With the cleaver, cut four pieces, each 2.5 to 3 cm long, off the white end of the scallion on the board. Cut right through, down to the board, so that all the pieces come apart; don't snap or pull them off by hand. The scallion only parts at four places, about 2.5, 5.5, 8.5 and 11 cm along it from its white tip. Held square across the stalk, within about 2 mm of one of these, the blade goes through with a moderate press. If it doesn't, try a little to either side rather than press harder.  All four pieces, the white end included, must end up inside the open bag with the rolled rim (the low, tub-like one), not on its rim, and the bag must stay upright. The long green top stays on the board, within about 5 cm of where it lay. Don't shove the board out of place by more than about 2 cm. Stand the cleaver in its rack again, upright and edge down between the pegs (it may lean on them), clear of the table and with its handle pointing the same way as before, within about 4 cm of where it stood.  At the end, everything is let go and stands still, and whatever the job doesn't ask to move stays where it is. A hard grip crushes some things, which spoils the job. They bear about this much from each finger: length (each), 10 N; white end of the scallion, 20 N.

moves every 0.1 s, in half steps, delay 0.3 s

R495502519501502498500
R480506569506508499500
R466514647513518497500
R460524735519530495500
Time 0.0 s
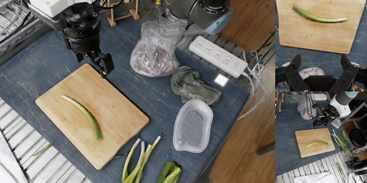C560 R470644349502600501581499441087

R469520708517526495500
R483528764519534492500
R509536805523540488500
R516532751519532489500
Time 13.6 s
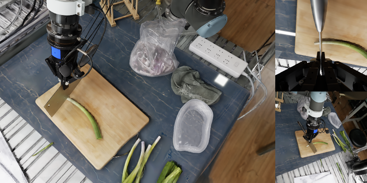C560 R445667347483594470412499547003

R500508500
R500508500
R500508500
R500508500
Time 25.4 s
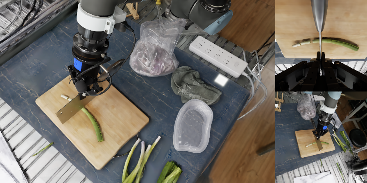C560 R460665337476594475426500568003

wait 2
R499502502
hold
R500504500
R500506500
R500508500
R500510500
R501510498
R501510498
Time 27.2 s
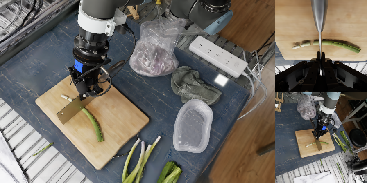C560 R460667338476594475426500568003

R503510500
R500500500
hold
R500498500
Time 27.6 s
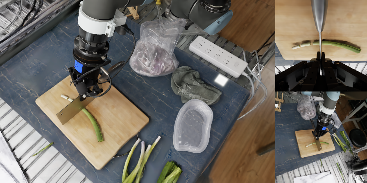C560 R460668338476594474426499568003

R500496500
hold
R500494497
R503494497
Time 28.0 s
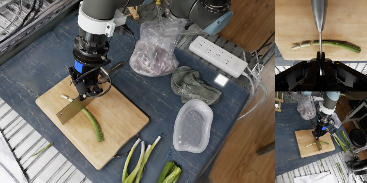C560 R460668338476594475426500568003

R504494495
R505494494
R506492492
R508492491
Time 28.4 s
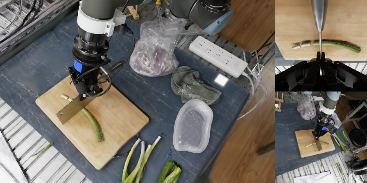C560 R460667338476594475426500568003

R506492492
R505480494
R504468495
R503470497
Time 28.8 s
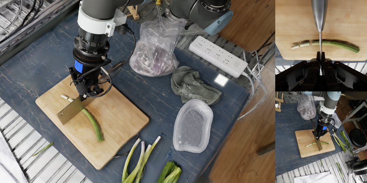C560 R460667337477594475426500568003

R501476498
R500484497
R500490497
R500494497
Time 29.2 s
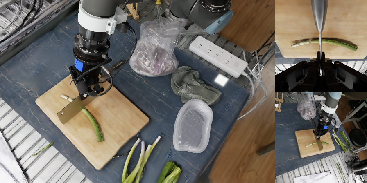C560 R461664337477594475426500568003

hold
hold
hold
hold
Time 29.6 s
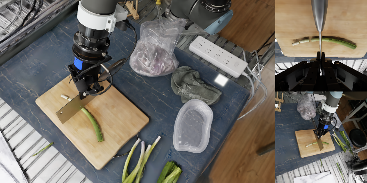C560 R461663337476594475426500568003

hold
hold
hold
R500504503
R500504503
R500504503
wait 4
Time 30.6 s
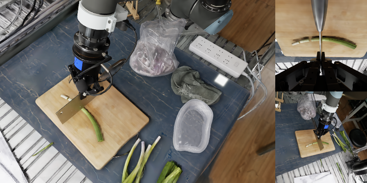C560 R461663337476594475426500568003

R500502500
hold
R500504500
R497506500
R497508500
R496508502
R497508503
R497508503
R497508503
R499506502
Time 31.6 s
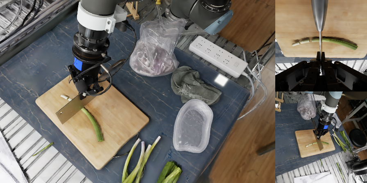C560 R460664337476594475426500568003

R499506502
R500506500
R500508500
R500508500
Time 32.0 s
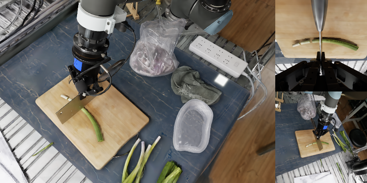C560 R460665337476594475426500568003

R500508500
R500508500
R498508499
R498508499
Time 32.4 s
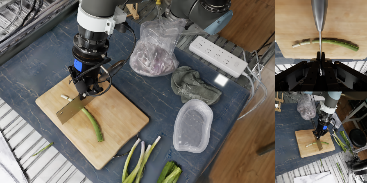C560 R460666337476594475426500568003

R498508499
R500508500
R500508500
R500510500
